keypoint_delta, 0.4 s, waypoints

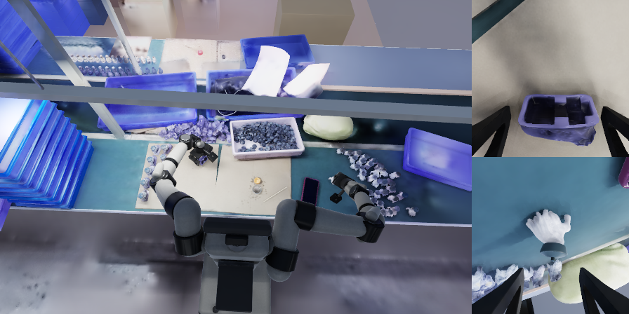R 543 1222 534, 5 77 63, -86 -29 42, 50. L -186 1269 673, 2 99 -14, -60 -10 -79, 83. Camera 1290, 0 88 48, 100 0 0

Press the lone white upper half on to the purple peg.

R504529518487502504484500494 L500500500503500504497499496
